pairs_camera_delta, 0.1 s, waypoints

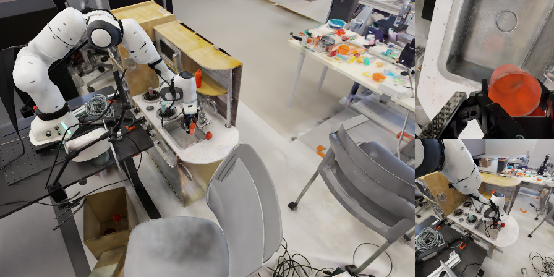R -93 -55 1507, 1 70 71, 57 -59 57, 58. Camera 1118, 0 -69 -72

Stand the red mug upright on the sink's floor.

position x=-20 y=+41 z=+57 rotation rx=-0.2 ry=-1.9 rz=-3.2 grip=-40
